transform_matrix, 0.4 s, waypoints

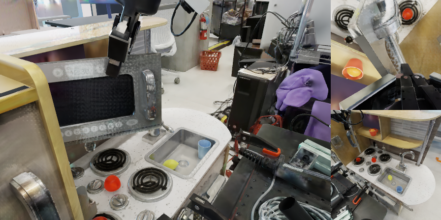R 538 144 388, 30 22 -93, -59 81 0, 0. Camera 223 405 524, 53 -70 -48, -80 -61 0
matrix: -0.749 -0.593 0.297 0.538 -0.551 0.805 0.219 0.144 -0.369 0.000 -0.930 0.388; gripper: 0.000

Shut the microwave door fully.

matrix: -0.827 -0.373 0.421 0.592 -0.333 0.928 0.168 0.119 -0.453 -0.002 -0.891 0.363
